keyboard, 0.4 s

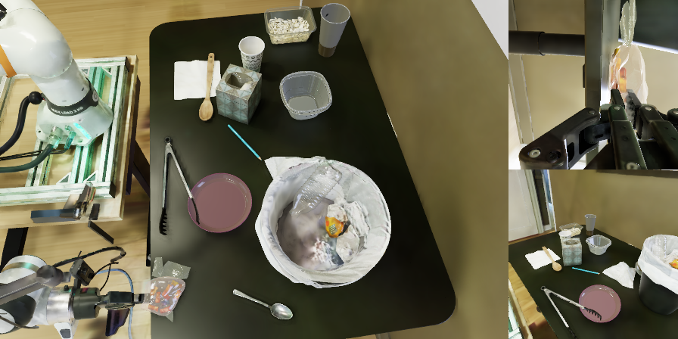R -286 972 123, 98 19 11, 19 -98 2, 10. Camera 994, 0 89 45, 100 0 0

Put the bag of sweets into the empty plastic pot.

> d13 r17 w1 x10
